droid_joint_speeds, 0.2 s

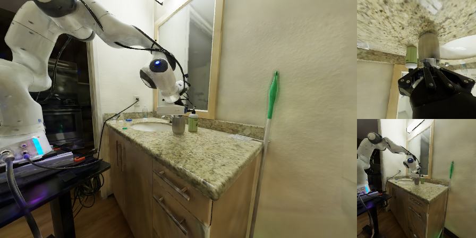R joints -52 25 -9 -109 79 128 -124, 468 -528 132, 80 7 -59, -10 99 -2, 9. Camera -176 -797 202, 91 39 -14, 40 -92 3

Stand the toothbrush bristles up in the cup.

[-0.01, -0.01, 0.01, -0.02, 0.02, 0.02, -0.01, 1.00]
